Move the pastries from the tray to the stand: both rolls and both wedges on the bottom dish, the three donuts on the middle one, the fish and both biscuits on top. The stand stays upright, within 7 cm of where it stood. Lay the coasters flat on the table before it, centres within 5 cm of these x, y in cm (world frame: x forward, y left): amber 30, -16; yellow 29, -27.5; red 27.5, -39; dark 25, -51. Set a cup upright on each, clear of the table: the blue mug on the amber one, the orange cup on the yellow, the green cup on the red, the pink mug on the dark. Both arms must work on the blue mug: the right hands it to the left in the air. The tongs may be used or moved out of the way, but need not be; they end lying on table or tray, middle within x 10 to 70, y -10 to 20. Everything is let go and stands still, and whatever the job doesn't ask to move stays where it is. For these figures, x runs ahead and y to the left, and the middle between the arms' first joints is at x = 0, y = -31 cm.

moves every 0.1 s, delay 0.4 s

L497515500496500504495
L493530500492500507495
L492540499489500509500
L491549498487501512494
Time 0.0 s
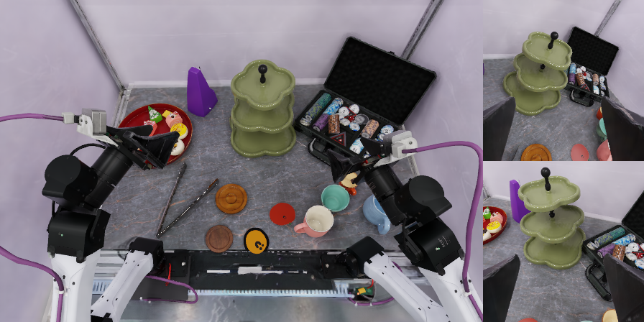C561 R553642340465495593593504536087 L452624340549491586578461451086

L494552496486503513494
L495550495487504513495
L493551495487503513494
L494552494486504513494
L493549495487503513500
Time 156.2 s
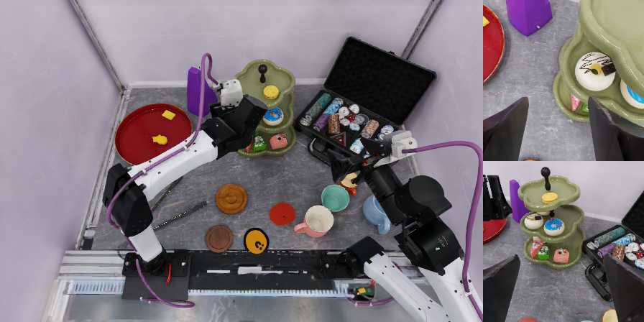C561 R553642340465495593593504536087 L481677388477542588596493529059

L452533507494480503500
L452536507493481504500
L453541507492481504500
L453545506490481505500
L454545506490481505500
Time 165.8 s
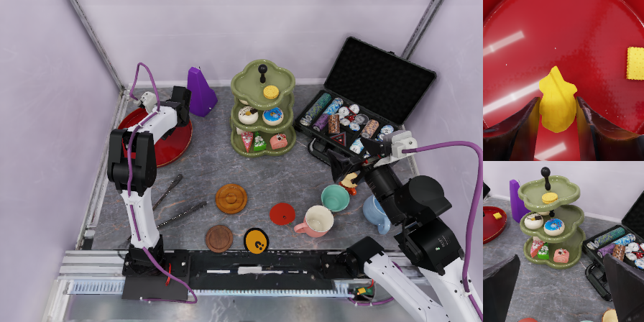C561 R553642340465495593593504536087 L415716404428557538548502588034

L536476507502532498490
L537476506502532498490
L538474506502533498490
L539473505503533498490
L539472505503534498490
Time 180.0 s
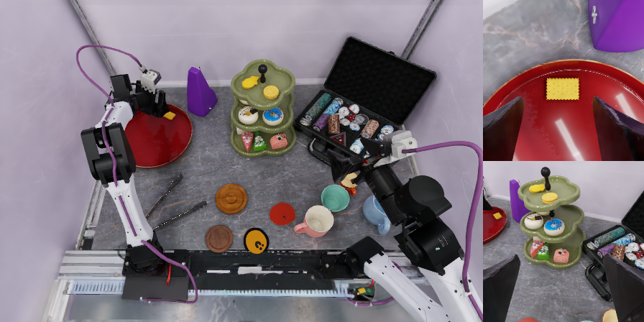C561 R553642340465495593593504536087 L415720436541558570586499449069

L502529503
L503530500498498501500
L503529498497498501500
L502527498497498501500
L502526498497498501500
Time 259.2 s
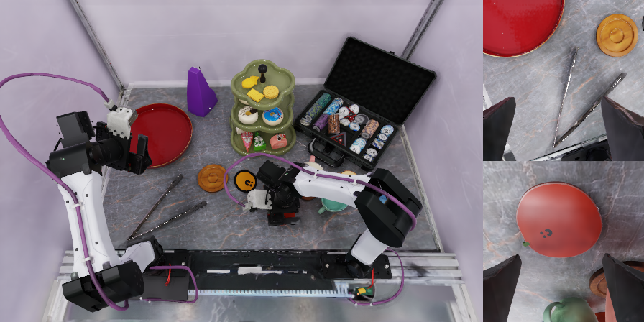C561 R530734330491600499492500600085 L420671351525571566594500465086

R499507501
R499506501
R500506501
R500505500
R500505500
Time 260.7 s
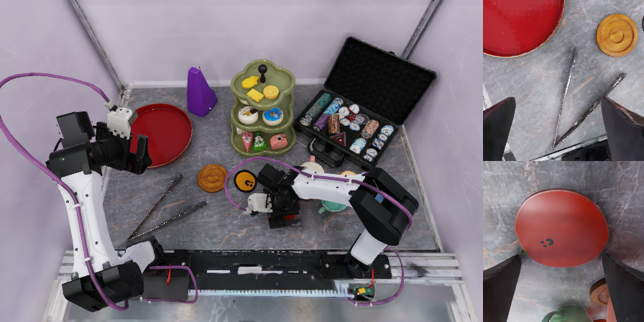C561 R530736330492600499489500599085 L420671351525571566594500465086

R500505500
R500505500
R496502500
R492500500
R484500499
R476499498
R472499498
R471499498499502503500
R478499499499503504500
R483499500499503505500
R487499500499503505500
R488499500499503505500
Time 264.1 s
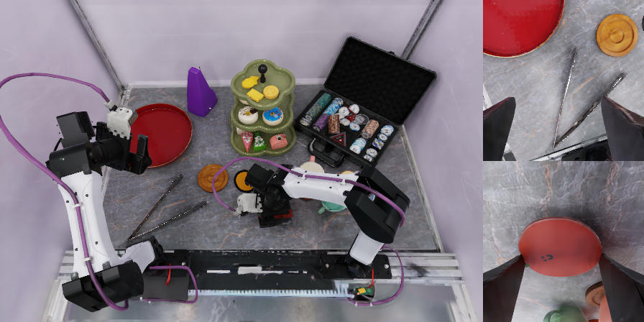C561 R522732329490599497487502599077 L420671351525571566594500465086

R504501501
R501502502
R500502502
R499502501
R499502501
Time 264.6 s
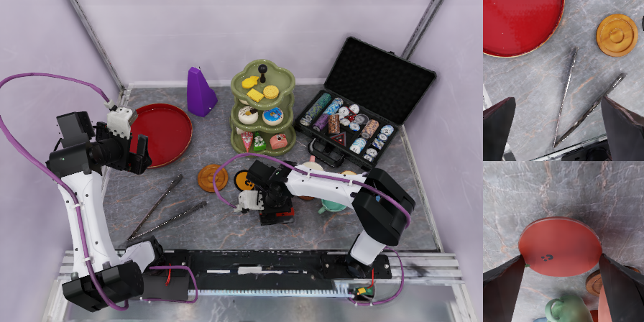C561 R523729329491600498488501599077 L420671351525571566594500465086

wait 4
R498501515
R497501530
R496501539
R496501543
R497500540500495500490
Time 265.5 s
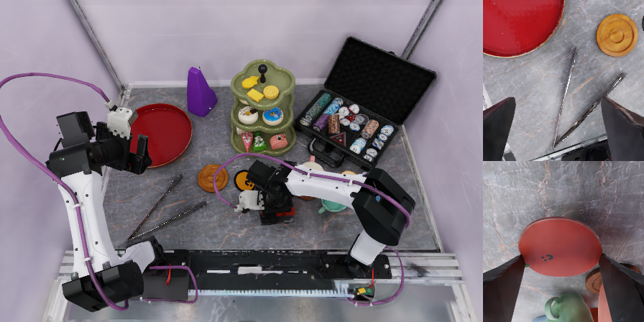C561 R524728330492600498489501599077 L420671351525571566594500465086

R497500537500494500490
R498502533499494499490
R499505527498494499490
R499506521498495499490
R500510512498495499490
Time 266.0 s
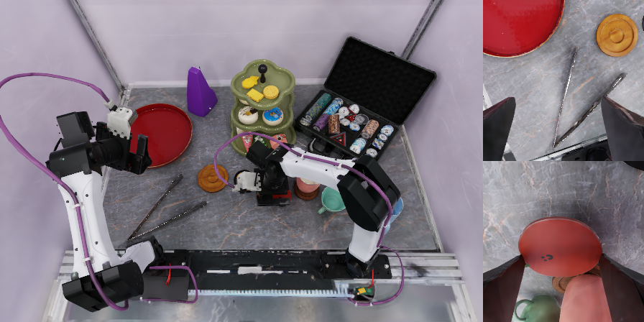C561 R521729347490599501493498600077 L420671351525571566594500465086

R500512505498496499490
R499513502498496499490
R499512501498496500490
R498511501499496500490
R497511502500497501490
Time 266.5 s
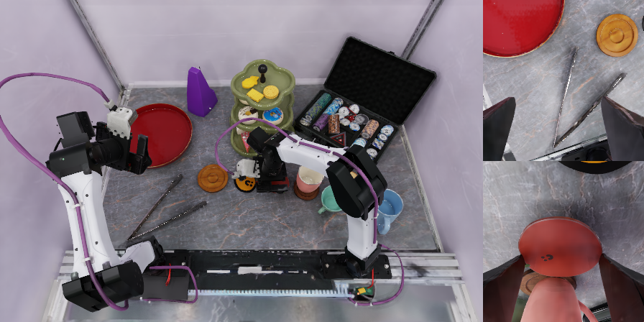C561 R521730356491600501492498600077 L420671351525571566594500465086

R497511501500497501490
R498513500500497501490
R499514499499497500490
R500512497499497500490
R501511497499497500490
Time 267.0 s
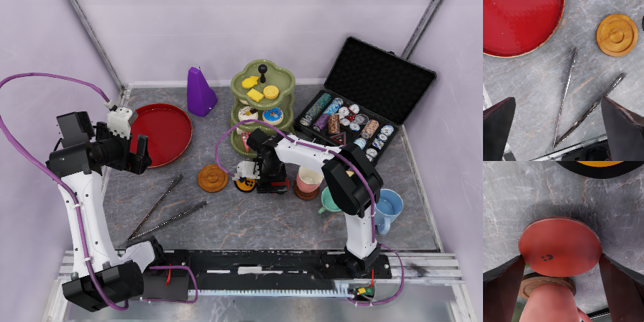C561 R521733357492600500491500600077 L420671351525571566594500465086

R501509496499497500490
R501507496499497500490
R501507497499497500490
R501506496498497500490
R501506497498497500490
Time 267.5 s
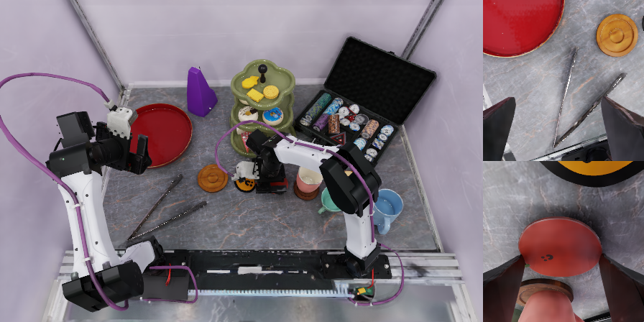C561 R521735357491600500491499600077 L420671351525571566594500465086

R500504497
R500503498
R500502498
R500502498
R499502498
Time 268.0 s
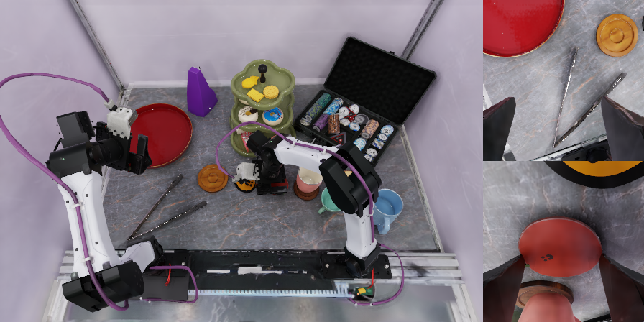C561 R521736357492600500489499599077 L420671351525571566594500465086

R499501498
R500501498
R499501498
R499501498
R499501498
R500501498
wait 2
R500501498500501500514
R500501499500501500511
R500501499500501500510
hold
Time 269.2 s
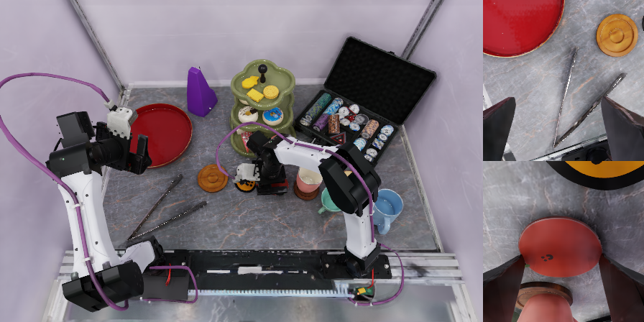C561 R521736357491600499488500599077 L420671351525571566594500465086

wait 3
R500478501
R501456500
R507439493
R512426489503500500500
R523420478505500501500
R530420469506499501500
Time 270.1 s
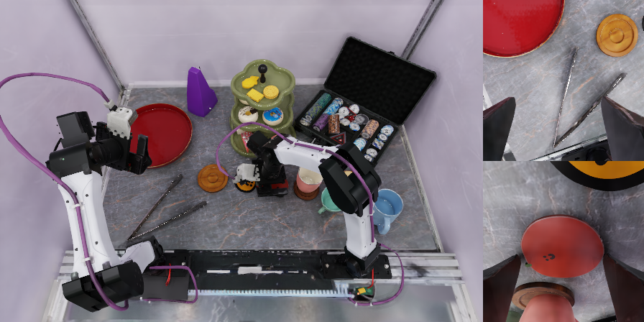C561 R521736356491600497488502599086 L420671351525571566594500465086

R536425464505499500494
R542432458504499499494
R546449460503499497488
R547462463503498497492
R545471468503497497495
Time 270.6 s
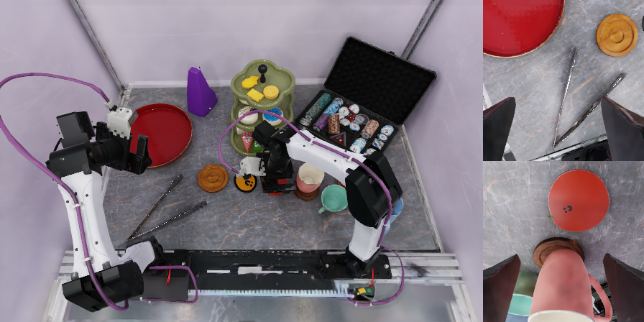C561 R525715350488599499488499599086 L420671351525571566594500465086

R547482475505496497489
R549491480506496499490
R546497484507496499492
R544504489508495500487
R541509493509493500488
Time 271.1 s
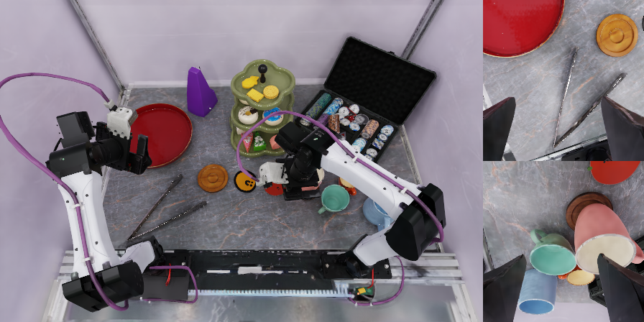C561 R539699337487599501486497599073 L420671351525571566594500465086

R539514497509493501491
R528509502510493501500
R520505506510493502488
R516504507510493502488
R516505506509494501491
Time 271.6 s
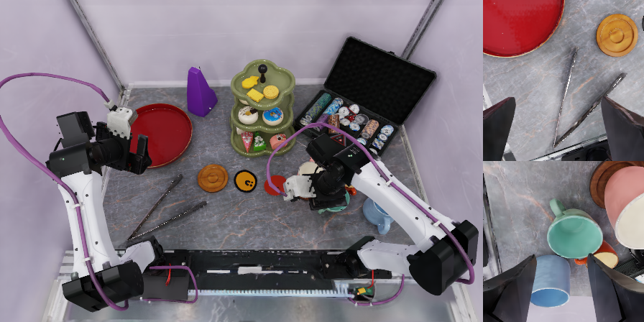C561 R556703329486599503485495599053 L420671351525571566594500465086

R516504506509495501500
R512501506509495500500
R511499506508495500500
R510499506507496500500
R509498506507496500500
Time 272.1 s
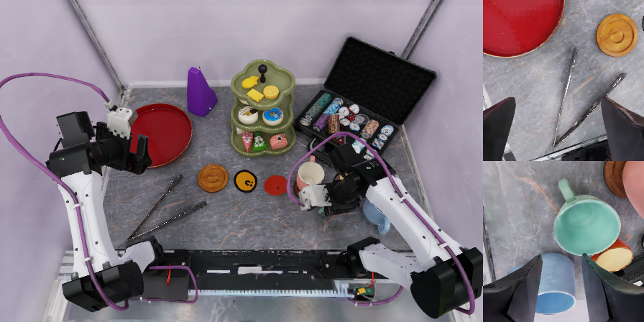C561 R564709327483598507481490598042 L420671351525571566594500465086

R509499505506497499500
R509499505506497499500
R507497505506498499500
R506495505506498499500
R503494505506498499500
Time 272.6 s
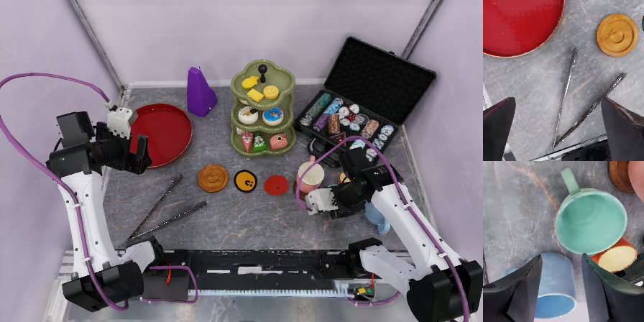C561 R568711327481598509479487597042 L420671351525571566594500465086

R503493505505499499500
R503494505505499498500
R503494505504500498500
R503494504504500498500
R503495504503500498500
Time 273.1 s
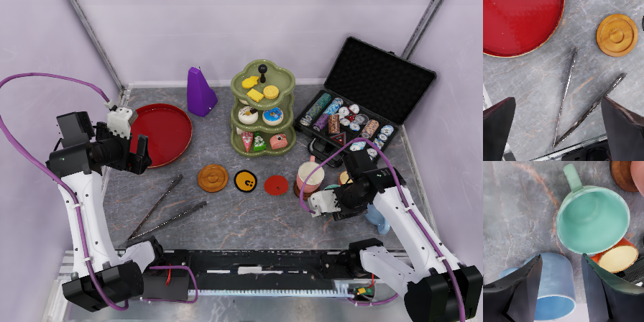C561 R569712327480598510477485596042 L420671351525571566594500465086

R503496504503500498500
R503497503
R502497503
R502498502
R501498502
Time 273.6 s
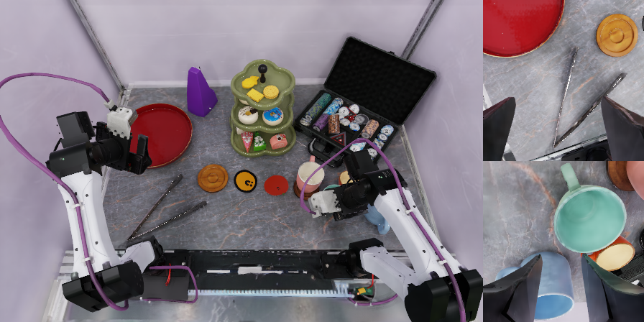C561 R569712328480597513476483596042 L420671351525571566594500465086

R500498502
R499498501
R499498501
hold
hold
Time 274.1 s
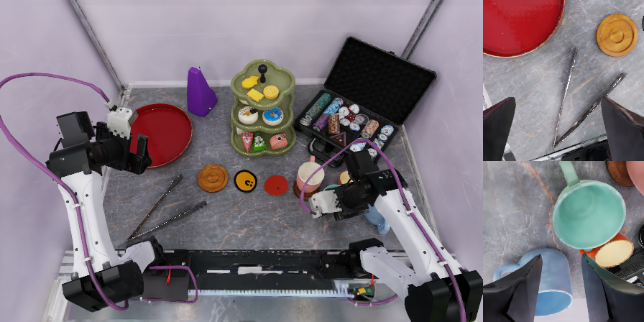C561 R570711328482597514476482595042 L420671351525571566594500465086

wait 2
R498515501
R497530502
R497541501
R498545498
R497535500
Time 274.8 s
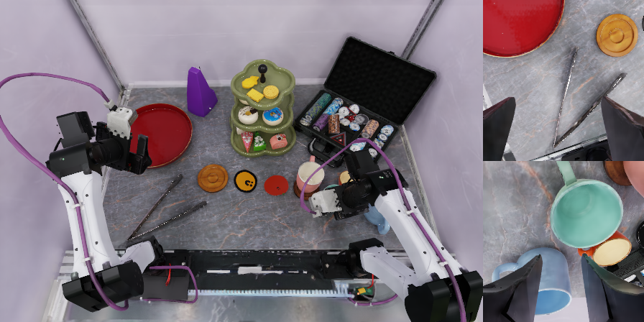C561 R570711329482597515476481595042 L420671351525571566594500465086

R497527502
R498521501
R499518499
R500514497
R500511495
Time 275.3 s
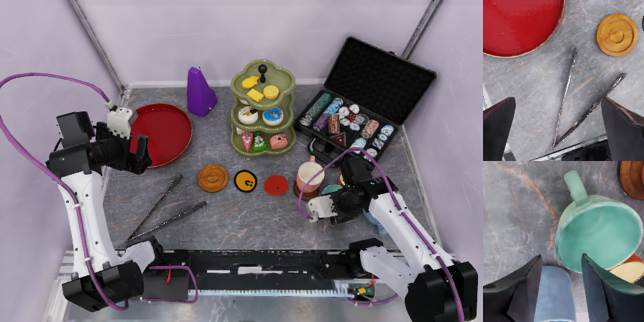C561 R570722329482597514475481595042 L420671351525571566594500465086

R500510494497501500500
R501510493497501499500
R501510492496501499500
R501510492496501499500
R501509492496501499460
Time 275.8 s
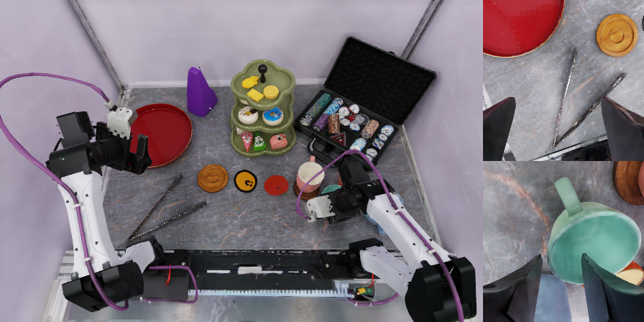C561 R569725331481597517476479595042 L420671351525571566594500465086

R500505495498501500460
R500502498500501500472
R500501498499501500495
R501501498499500500495
R501501498499500500495
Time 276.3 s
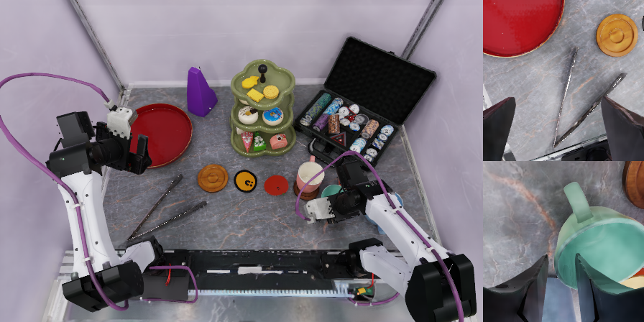C561 R569727329482597515476481595017 L420671351525571566594500465086

R501478498
R501455498
R500455499
R499464502
R501485497
R502494494
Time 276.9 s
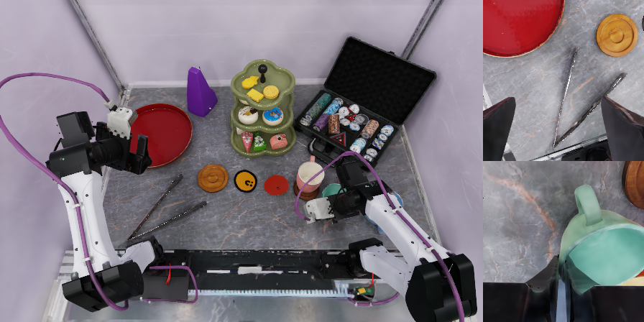C561 R569726329482597514477482596006 L420671351525571566594500465086

R501494499
R500493502
R499493504
R498494505503499501495
R498496504
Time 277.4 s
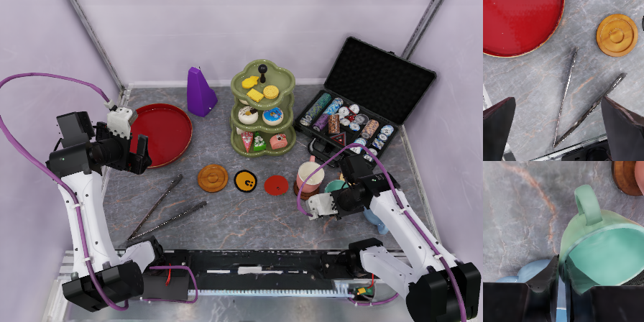C561 R569718328482598513477483596006 L420671351525571566594500465086

R499499502
hold
hold
hold
R496478502
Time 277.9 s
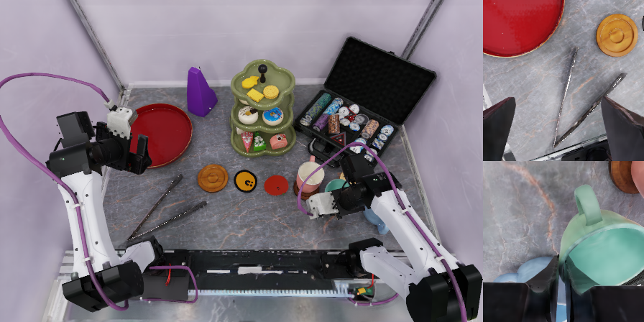C561 R569716329482597514477482596006 L420671351525571566594500465086

R492456503
R489436504
R488432501
R485442495493502498495
R481449494491504497495
R475464497492504497495
R472476500493506497495
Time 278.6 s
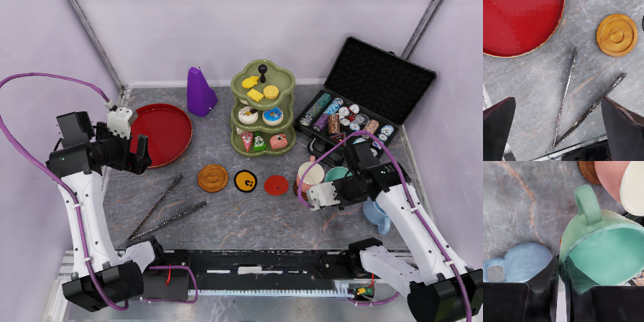C561 R566700333480596520475475593006 L420671351525571566594500465086

R474487502494507496495
R471495506495507496495
R467499511497507497495
R464503514498506498495
R475503512500506498495
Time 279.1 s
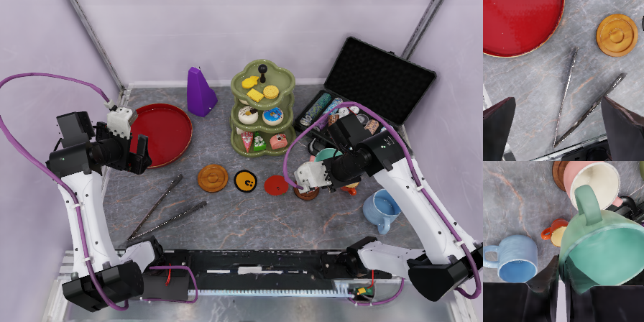C561 R553680336478596516472478593006 L420671351525571566594500465086

R473508515501506499495
R471513516503506500495
R463517519503505500495
R463526520503504501495
R467533520503505501495
